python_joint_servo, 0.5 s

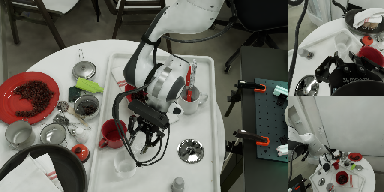R joints -32 59 33 -117 93 164 9, 532 115 86, 32 63 -71, 89 -45 0, 45. Camera 441 567 1132, 8 -53 -84, -99 -14 0
arm.servo_j([-0.565, 1.025, 0.583, -2.039, 1.631, 2.866, 0.162])
arm.gripper.move(0.045)

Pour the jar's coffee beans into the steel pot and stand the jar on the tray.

arm.servo_j([-0.661, 0.788, 0.639, -2.230, 1.536, 2.826, 0.327])
arm.gripper.move(0.083)
